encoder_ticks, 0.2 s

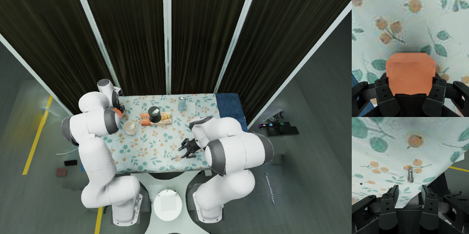R joints 31 -2 -25 -165 64 130 -24, 254 -96 72, -21 68 -70, -95 -30 0, 40. L joints 11 31 0 -113 0 144 -13, 602 367 50, 0 0 -100, -35 -94 0, 59. Camera -106 -23 1238, 47 -3 -88, -3 -100 2
2401,2026,1764,167,2776,3530,1779,40,2169,2395,2050,757,2047,3687,1898,59

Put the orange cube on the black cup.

2401,2026,1764,167,2776,3530,1779,40,2160,2338,2049,740,2047,3647,1888,19
